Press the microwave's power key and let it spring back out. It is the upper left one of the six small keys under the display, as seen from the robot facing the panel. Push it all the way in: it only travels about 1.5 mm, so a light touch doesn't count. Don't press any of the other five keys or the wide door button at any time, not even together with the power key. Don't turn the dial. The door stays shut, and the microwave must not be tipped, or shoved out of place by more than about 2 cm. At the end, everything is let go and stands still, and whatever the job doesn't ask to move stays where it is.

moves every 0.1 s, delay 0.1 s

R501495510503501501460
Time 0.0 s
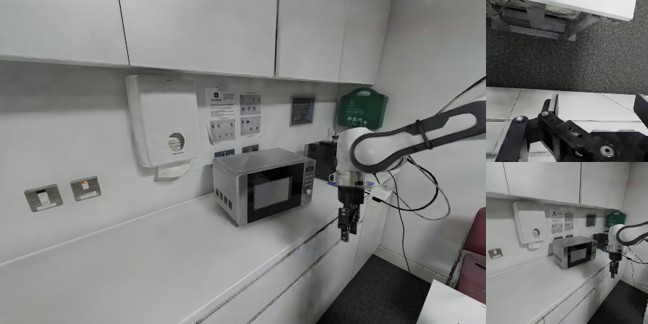C518 R585608381498596474432479429088e663501317

R501489520506503503460
R503479541512505505460
R506470559517508507460
R509462574521510509460
R511458581524511510460
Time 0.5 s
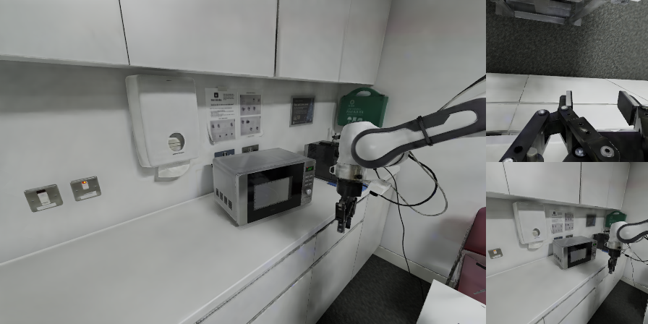C518 R585603392492598484430483431053e664501316

R512458585525511511460
R512460586525511510461
R511464587525511510470
R510467589525511510479
R510472591525511510488
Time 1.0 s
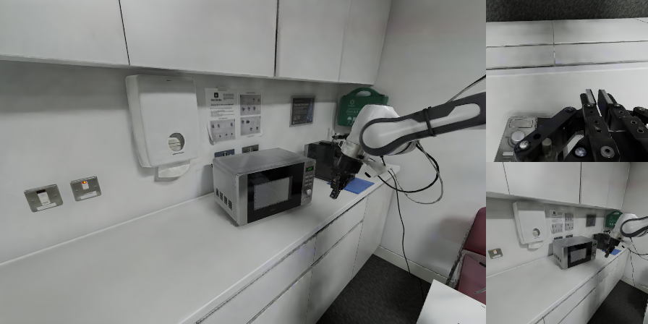C518 R588589423477596517422492438007e665501315

R509476594524511509500
R509482590523510508500
R508486587521509507500
R506491572517506505500
R504493560514505504500
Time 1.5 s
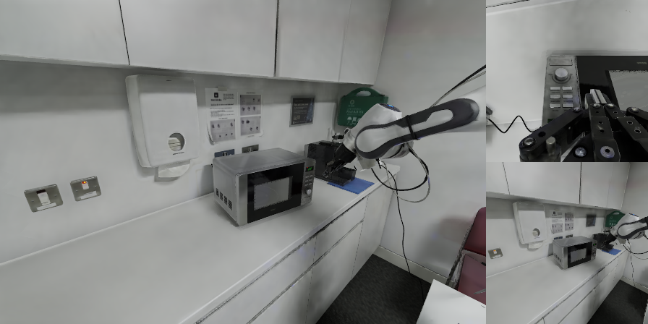C518 R591580454469582548414498449000e660500322

R502495539509502503500
R500496523505501502500
R499496512
R499495507
R499496505
